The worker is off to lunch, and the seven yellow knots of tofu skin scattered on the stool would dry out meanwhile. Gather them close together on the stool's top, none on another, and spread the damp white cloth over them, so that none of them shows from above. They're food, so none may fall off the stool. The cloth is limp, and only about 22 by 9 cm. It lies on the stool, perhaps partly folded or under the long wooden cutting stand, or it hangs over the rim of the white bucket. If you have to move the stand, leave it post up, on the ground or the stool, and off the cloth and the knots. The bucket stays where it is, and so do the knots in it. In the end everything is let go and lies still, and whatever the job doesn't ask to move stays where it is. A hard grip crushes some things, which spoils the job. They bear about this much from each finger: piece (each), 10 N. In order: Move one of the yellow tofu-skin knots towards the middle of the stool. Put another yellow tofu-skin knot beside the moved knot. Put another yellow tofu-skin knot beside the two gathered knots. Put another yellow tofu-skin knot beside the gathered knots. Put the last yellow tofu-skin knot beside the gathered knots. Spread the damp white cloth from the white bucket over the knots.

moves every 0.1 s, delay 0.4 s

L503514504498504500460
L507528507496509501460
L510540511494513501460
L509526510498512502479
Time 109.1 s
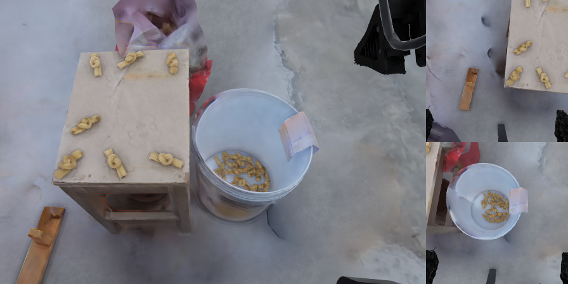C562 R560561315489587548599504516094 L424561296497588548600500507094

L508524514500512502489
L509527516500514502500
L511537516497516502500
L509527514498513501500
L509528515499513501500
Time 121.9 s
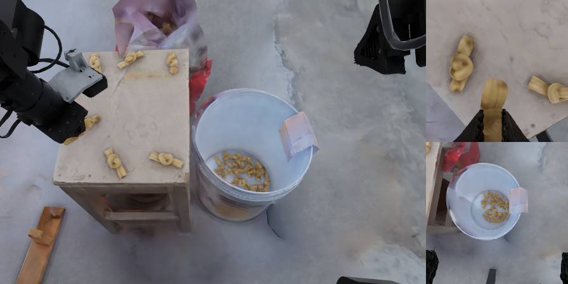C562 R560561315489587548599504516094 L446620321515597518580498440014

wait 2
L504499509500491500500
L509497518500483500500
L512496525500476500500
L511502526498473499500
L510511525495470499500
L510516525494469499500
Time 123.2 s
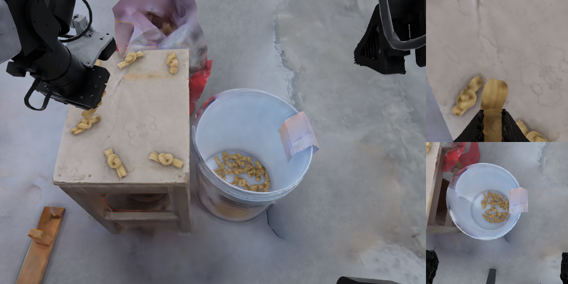C562 R560561315489587548599504516094 L453614333509596525595499470014

L498540507496488501500
L497536507499493501500
L497532507500496501500
L497533504
L497535501
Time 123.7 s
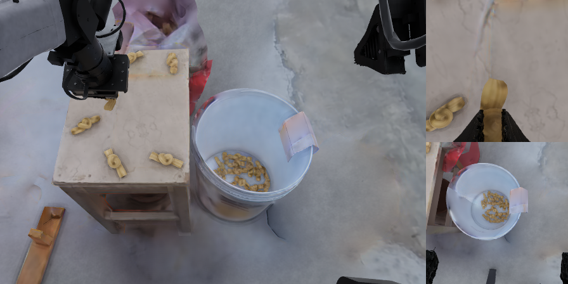C562 R560561315489587548599504516094 L457620339502597523600498499014

L496536500497499502500
L496536499497500502500
L496535499497500502500
L497534499497500502500
L497532499498500502500
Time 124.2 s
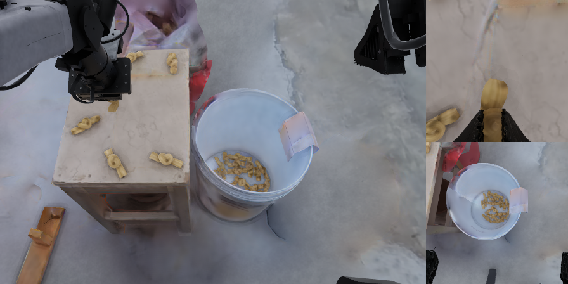C562 R560561315489587548599504516094 L457624341502597525600497503014

L496529498498500502500
L496527498497500502500
L497524499497500502500
L497524499497500502500
L497523499497500502500
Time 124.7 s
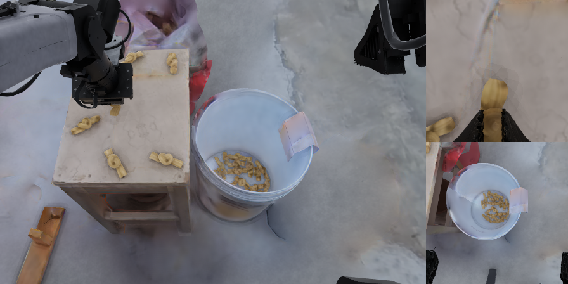C562 R560561315489587548599504516094 L457628341502597525600497504014

L497520498
L498513498
L498505499
hold
hold
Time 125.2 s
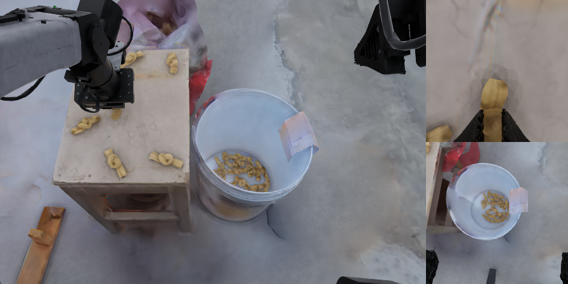C562 R560561315489587548599504516094 L457632341501597524600498504014

hold
hold
L500500499500500500510
L500500499500500500510
L500500499500500500506
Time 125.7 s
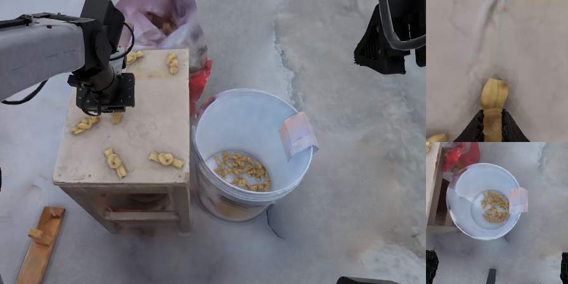C562 R560561315489587548599504516094 L456634341500597523600499504014

hold
hold
hold
L500488500
L500477500
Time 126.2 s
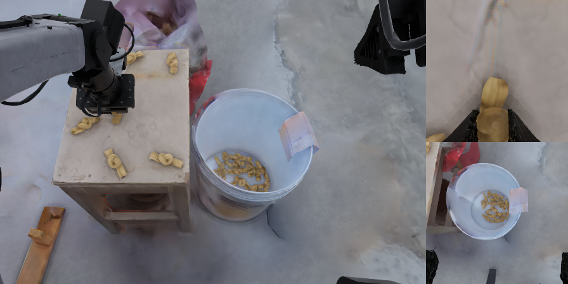C562 R560561315489587548599504516094 L456634340500597523600499504024

L500458500
L499439501
L496437500502505499500
L492443494502511499500
L491458487501518499500
L489470487500523499500
L490476488500526498500
L492481486500528497500
L493484484500529497500
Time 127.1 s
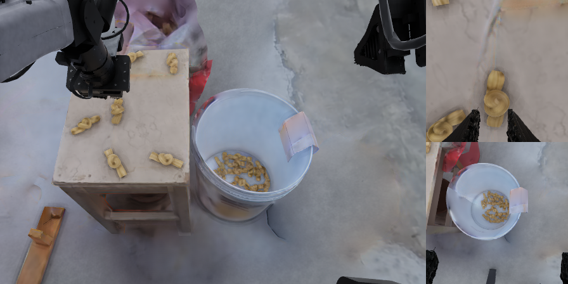C562 R560561315489587548599504516094 L455622341500597523600501499024

L493485483500530497500
L493484484500531496500
L494484484500531496500
L495485484501531496500
L496487483501531496500
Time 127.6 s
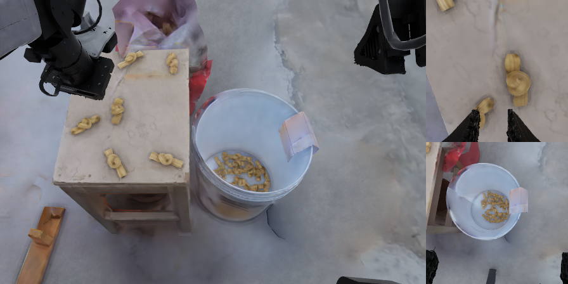C562 R560561315489587548599504516094 L450619339505598522596502471024

L498488484500531496500
L499489485500530495500
L501494487500523495500
L503498489500515495500
L504502490500509495500
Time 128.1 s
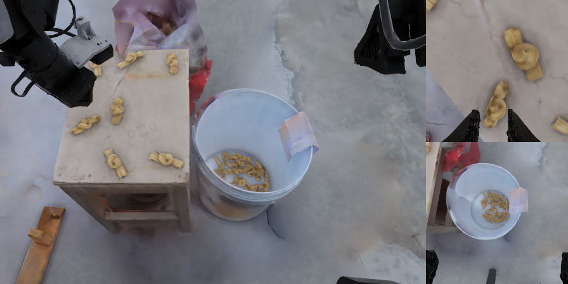C562 R560561315489587548599504516094 L445619336511598518581502441024

L505502492500505495500
L504500496501503495500
L503498500503502495500
L503499501503502495500
L502500500503502495500
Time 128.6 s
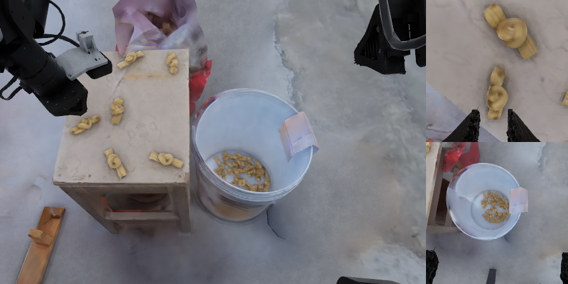C562 R560561315489587548599504516094 L444622332514598512566500425024

L503496501503501495500
L504494501502501495500
L504492502502501495500
L505491501502501495500
L505491501502501495500
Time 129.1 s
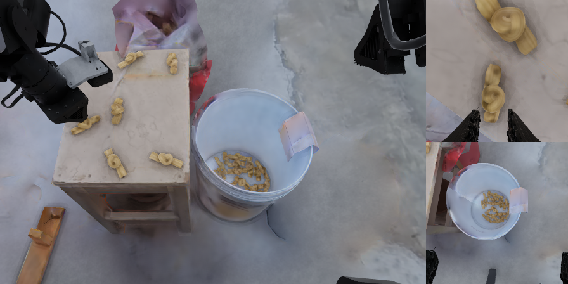C562 R560561315489587548599504516094 L444625331515598512565499424024

L505491501502501495500
L504492501502501496500
L502492501502501497500
L502493501
L501493501
L500494501
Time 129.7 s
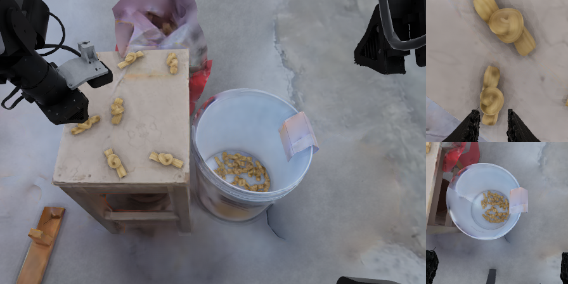C562 R560561315489587548599504516094 L444625331517598512565498424024

L500496501
L499498501
hold
hold
L498508501500499500511
